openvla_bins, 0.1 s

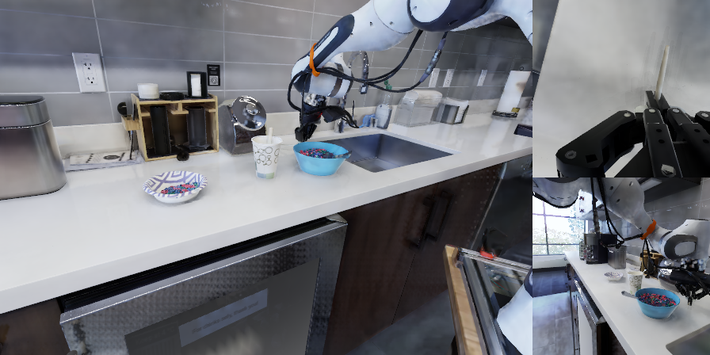R 129 -116 1018, -22 83 52, -58 32 -75, 5. Camera 325, 4 -91 -40

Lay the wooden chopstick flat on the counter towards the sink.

128 128 128 128 128 128 0
